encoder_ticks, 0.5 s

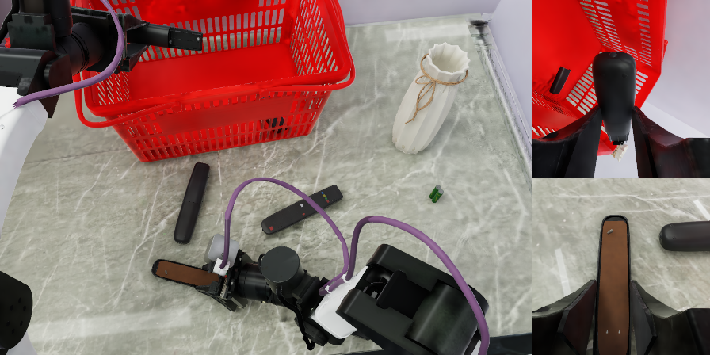R joints 53 123 42 64 -21 -6, 241 109 18, 25 93 -26, 97 -26 1, 35. L joints -6 112 113 -37 5 -87, 546 194 292, 79 -17 -58, 57 -12 81, 32. Camera 14 0 870, 44 0 -90, -1 -100 0
2653,3452,2530,2782,1810,1977,35,1979,3326,3328,1631,2101,1059,32

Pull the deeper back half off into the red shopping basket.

2653,3452,2530,2782,1810,1976,0,1975,3323,3325,1638,2096,1059,0
